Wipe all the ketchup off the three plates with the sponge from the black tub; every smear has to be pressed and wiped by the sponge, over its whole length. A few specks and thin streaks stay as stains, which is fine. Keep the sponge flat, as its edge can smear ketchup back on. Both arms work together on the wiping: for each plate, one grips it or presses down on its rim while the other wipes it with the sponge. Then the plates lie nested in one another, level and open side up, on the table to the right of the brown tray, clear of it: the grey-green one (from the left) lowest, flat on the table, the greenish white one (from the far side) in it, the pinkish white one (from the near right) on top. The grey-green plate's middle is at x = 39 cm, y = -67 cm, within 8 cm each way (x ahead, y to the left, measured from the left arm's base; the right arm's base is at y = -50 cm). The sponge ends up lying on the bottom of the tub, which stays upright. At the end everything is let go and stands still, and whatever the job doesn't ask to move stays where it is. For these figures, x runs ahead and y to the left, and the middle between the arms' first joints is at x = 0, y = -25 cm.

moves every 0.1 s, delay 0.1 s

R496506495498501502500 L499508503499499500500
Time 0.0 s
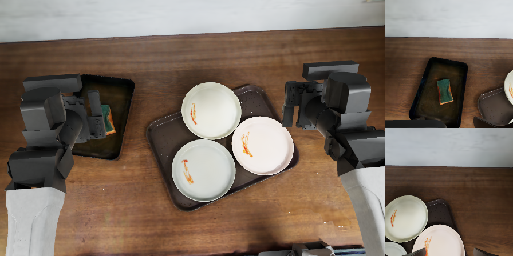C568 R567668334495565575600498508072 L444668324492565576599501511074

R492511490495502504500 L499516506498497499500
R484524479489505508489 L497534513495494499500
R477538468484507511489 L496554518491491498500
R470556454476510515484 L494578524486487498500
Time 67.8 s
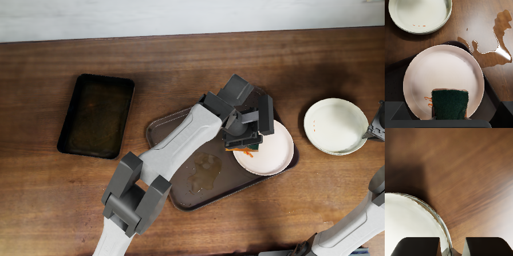C568 R635723337506596527587509451003 L541712329563578497497498400038

R508495499507502504497
R507495500505501501497
R506496501501500496520
R507495501498500491520
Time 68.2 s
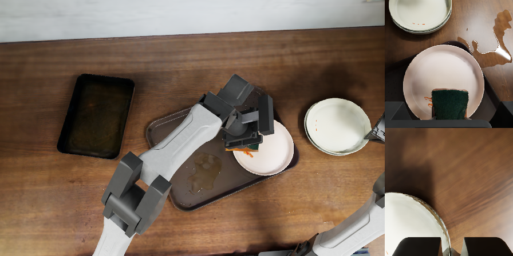C568 R636723337500595532585517450003 L541712329563578497497498400038

R509495499496500489536
R510495497495501487516
R510498497496501488511
R511501497497502490500
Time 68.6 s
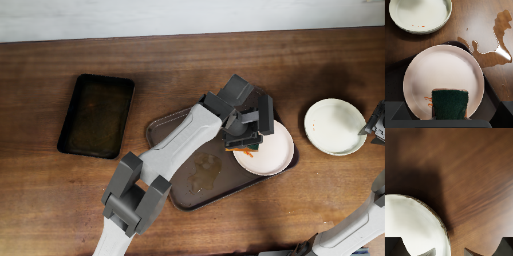C568 R636724337504595530586512450042 L541712329563578497497498400038

R512502497498502492500
R513502498499502492500
R511503499499502493500
R510504498499502494500
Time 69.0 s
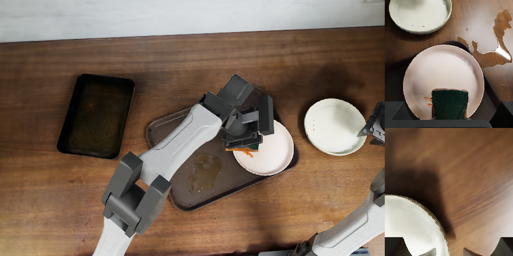C568 R636726337507595529586509450041 L541712329563578497497498400038

R509502498499501495500
R509501498499501495500
R509491497498501495500
R509481496498502495500
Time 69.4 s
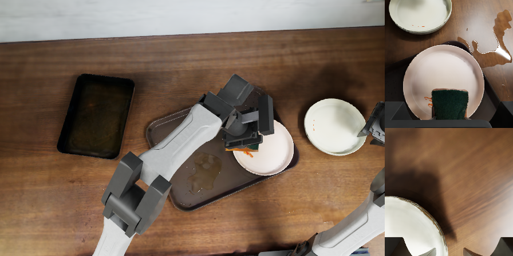C568 R637726337508595530586508450041 L541712329563578497497498400038

R509458495498502496500
R510434494498502496500
R492425489500500497492
R471426480501499499492
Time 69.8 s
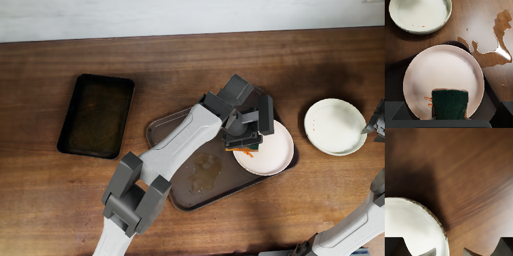C568 R638719339508595530586508450038 L541712329563578497497498400038

R443449467500498503494
R422473464500497507500
R411494464500497511495
R412501469502498512500
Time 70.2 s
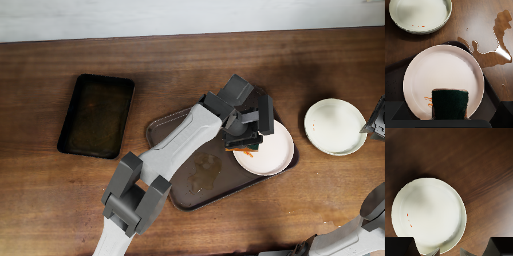C568 R621705331505594533588511454029 L541712329563578497497498400038

R419497477506499510495
R424492484509500508500
R435498491511500506500
R444508495511501506500
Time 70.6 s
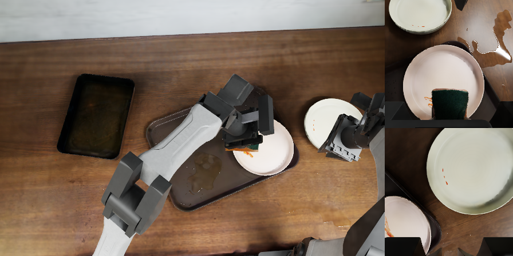C568 R592709320490595531589522460023 L541712329563578497497498400038

R468517500509503503500
R487519506507505501500
R501507513508505499500
R505498516508504498500
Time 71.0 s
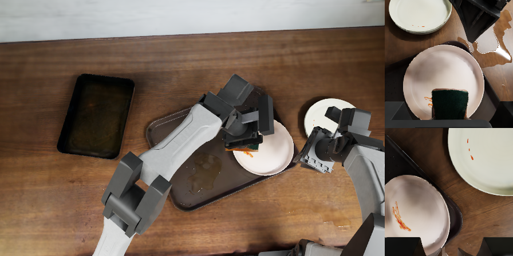C568 R580716315485593532588528461023 L541712329563578497497498400038

R506495513507503498500
R505495508505502498500
R504496505503502498500
R503496504502502499500
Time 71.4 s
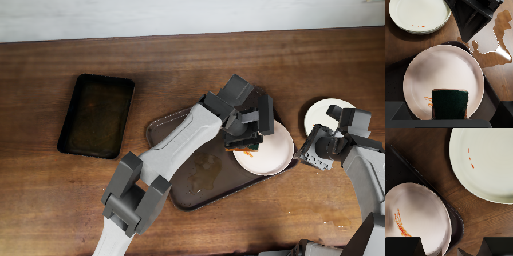C568 R580716318486592537587529461023 L541712329563578497497498400038

R504496503502502499500
R504496503502502499500
R503496503502502498500
R503496503502502498500
R504497503502502498500
R504496503502502498500
R504496503502502498500
R504497503502502498500
R504496503502502498500
R504496503502502498500
R504497503502502498500
R504497503502502498500
R504497503502502498500
R504497502502502498500
R504497502502502498500
R504497502
R504497502
R503497501
R504497501
R503499503
R503502505
R503503506
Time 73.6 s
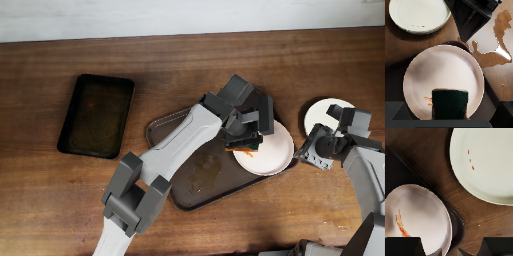C568 R580716319486592538587530461023 L541712329563578497497498400038

R503505507
R502508506
R502509506
R501509505
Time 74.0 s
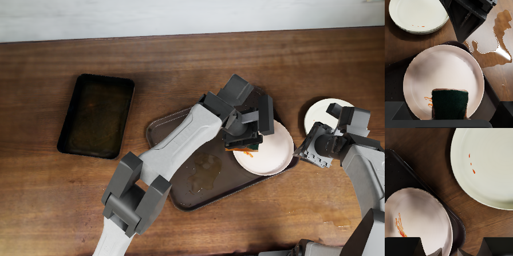C568 R580717320486591539587530461023 L541712329563578497497498400038

R501509504
R501508502
R501509501
R501510502
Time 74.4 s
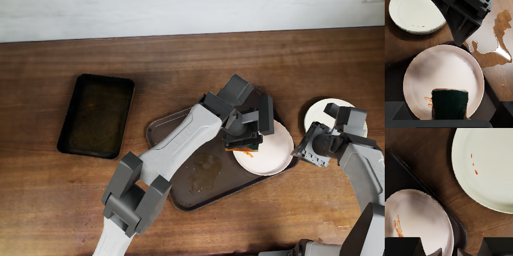C568 R580719321486591539587530461023 L541712329563578497497498400037

R501509502
R501509502
R500508503
R499509503
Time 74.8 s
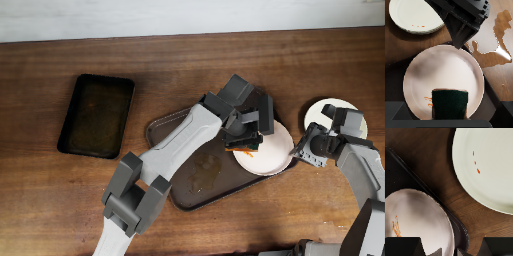C568 R579721322485591539587531461023 L541712329563578497497498400037

R499509503
R499510503499502497500
R500509504500502497500
R502508503500502497500
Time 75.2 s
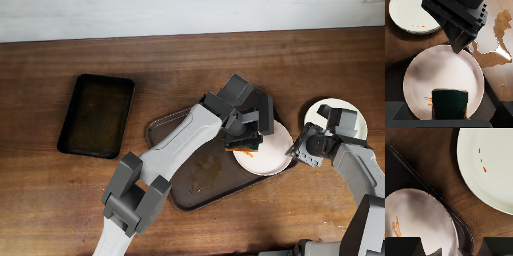C568 R577723322484591539587531462023 L541712329563578497497498400037

R503508502500503497500
R503511501499502497500
R503511500498502497500
R503512500498502497500
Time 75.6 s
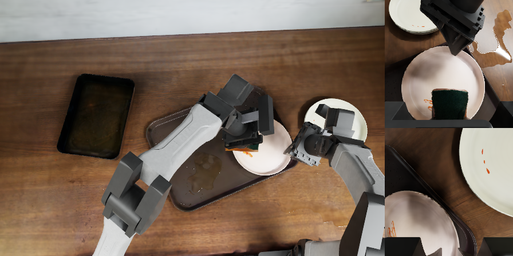C568 R576724324484590540587532462023 L541712329563578497497498400037

R500500500500500500500
R500500500
hold
hold
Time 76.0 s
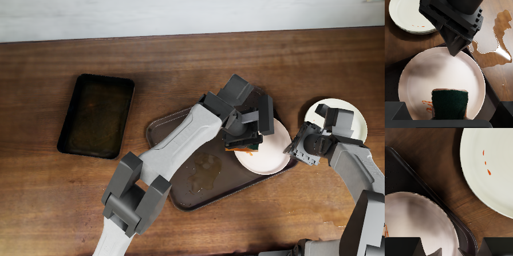C568 R576724324484590541587532462023 L541712329563578497497498400037

R501499499
R501497499
R501497499500500500477
R501497499500500500477
R501497499500500500489
R501498498
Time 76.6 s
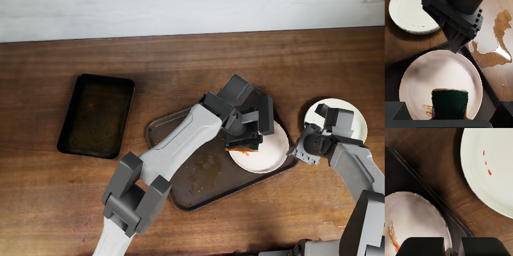C568 R576724324484590541587533462000 L541712329563578497497498400037

R501498498
R501498498
R501498498496500493500
R502498498493500487500
R503498498492501485500
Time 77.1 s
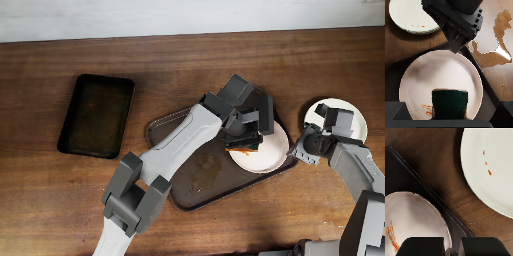C568 R576724324485590540587531463000 L541712329563578497497498400037

R506498498492502485500
R510500497494504488500
R511501496495504491500
R509500497496504494500
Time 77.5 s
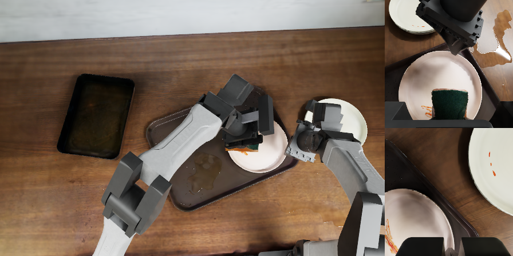C568 R574724324493593537591521464000 L541712329563578497497498400037

R507500498496503495500
R506499499497503496500
R505499500497502496500
R505499500498502497500
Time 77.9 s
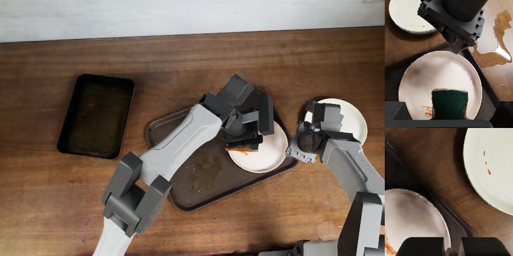C568 R575724324495593536591519462000 L541712329563578497497498400037

R505499500498502497500
R505499500498502497500
R505499500498502497500
R505499500498502497500
R504498501498502497500
R503498501498501498500
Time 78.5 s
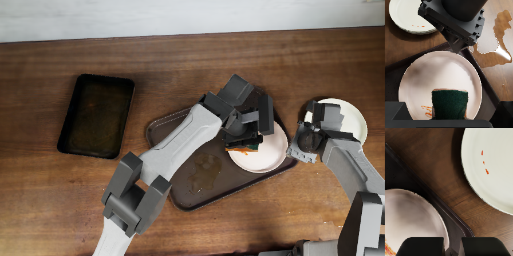C568 R576724324497594535591517461000 L541712329563578497497498400037

hold
hold
hold
hold
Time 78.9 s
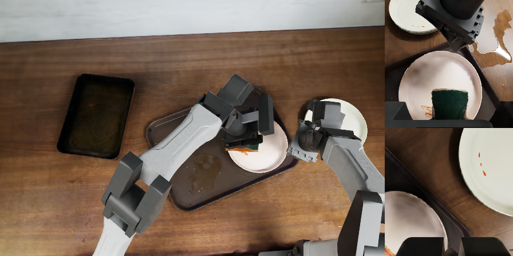C568 R576724324498594534590516461000 L541712329563578497497498400037

hold
hold
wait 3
R500498499501501502514
R500495499502502505509
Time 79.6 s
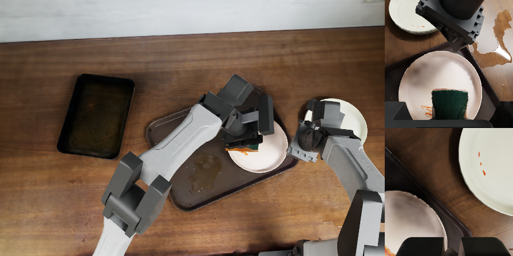C568 R576724324498594533591515461000 L541712329563578497497498400037

R500490497504503510521
R499485495505503514508
R499483494506503515515
R495483493506501513500
